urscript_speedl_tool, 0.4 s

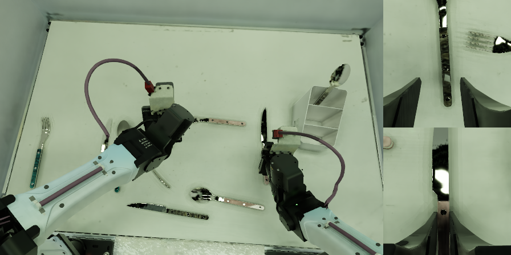R 221 730 138, 4 59 81, 100 0 -4, 12. L -80 675 201, -3 75 66, 100 0 5, 43. Camera 749, -1 96 28, 100 1 0

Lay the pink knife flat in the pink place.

speedl(in_tool([0.000, 0.000, -0.001, -0.01, 0.01, 0.00]), a=5) # right
rq_move(169) # right
speedl(in_tool([0.001, 0.001, 0.000, 0.00, 0.01, 0.00]), a=5) # left
rq_move(130) # left
